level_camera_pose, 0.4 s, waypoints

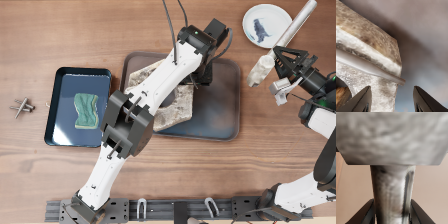R 297 684 382, -72 -2 69, -1 -100 -5, 31. L 80 804 349, 3 100 5, 100 -3 -3, 41. Camera 913, 0 95 30, 100 -1 0
R574671346428498569499400495031 L520701337503600505600497497041

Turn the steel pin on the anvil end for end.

R575673346428499570500400499000 L520694339497599514550514415042
